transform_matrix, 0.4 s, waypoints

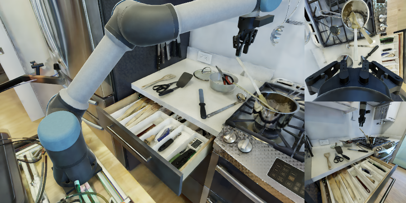R 796 -191 314, 9 -4 -100, -97 21 -9, 42. Camera -70 -500 618, 56 60 -58, 72 -69 -2
matrix: -0.213 -0.973 0.087 0.796 -0.977 0.211 -0.036 -0.191 0.017 -0.093 -0.996 0.314; gripper: 0.042

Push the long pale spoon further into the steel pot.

matrix: -0.214 -0.973 0.089 0.792 -0.977 0.211 -0.036 -0.221 0.017 -0.095 -0.995 0.256
